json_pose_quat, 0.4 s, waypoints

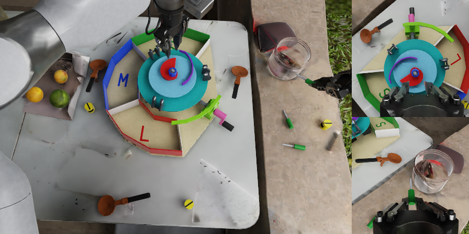R 552 -417 115, 41 48 -78, 76 -65 -1, 13. L 566 0 236, -1 0 -100, -80 60 0, 31. Camera 122 -27 896, 37 1 -93, 4 -100 0
{"right": {"position": [0.552, -0.417, 0.115], "rotation": [0.142, -0.858, -0.391, -0.302], "gripper": 0.013}, "left": {"position": [0.566, 0.000, 0.236], "rotation": [0.004, 0.445, -0.896, 0.000], "gripper": 0.031}}

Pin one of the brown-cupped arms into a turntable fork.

{"right": {"position": [0.552, -0.417, 0.122], "rotation": [0.142, -0.857, -0.392, -0.303], "gripper": 0.000}}
